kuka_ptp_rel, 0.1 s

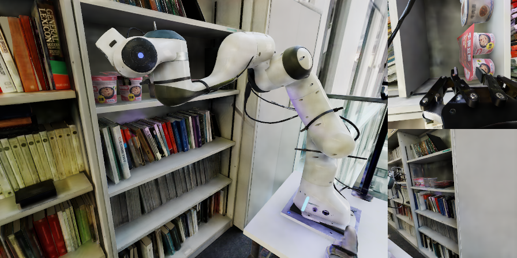R joints 28 32 49 -72 -110 86 8, 580 514 599, 93 -36 -6, -5 5 -100, 48. Camera -110 861 601, 66 -69 -31, -72 -69 1

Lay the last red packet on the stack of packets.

PTP_REL {A1 0.01, A2 0.04, A3 0.03, A4 0.13, A5 0.03, A6 0.03, A7 -0.01}
GRIP(48.1)
